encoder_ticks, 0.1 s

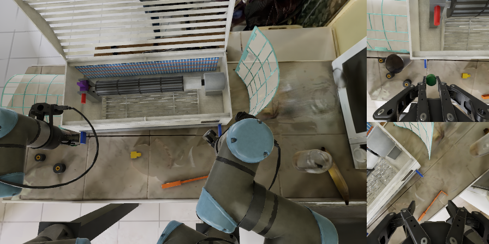R joints 65 -113 128 -104 -89 17, 337 -310 194, 0 0 -100, -68 -74 0, 87. L joints -84 -80 -128 -63 91 3, 379 212 139, 0 0 -100, 4 -100 0, 30. Camera 295 -217 852, 21 4 -98, 0 -100 -5
2789,760,3510,861,1038,2247,87,1090,1136,591,1330,3084,2082,30

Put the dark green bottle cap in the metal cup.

2788,760,3510,861,1038,2245,88,1205,1160,603,1297,3088,2198,0
